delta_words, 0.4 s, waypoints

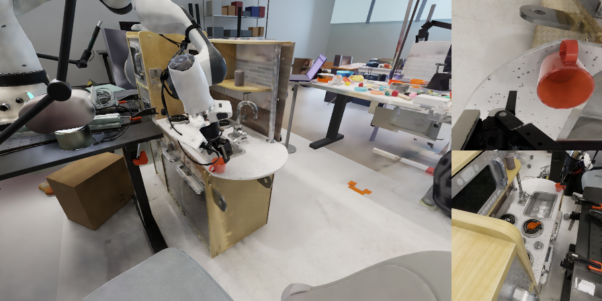R -27 381 619, 22 95 22, -72 1 69, 79. Camera 447, 0 49 87, 100 0 0

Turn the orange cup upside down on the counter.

R left 26 up 32 near 17 tipaway 8 ccw 6 tipright 6 open 5
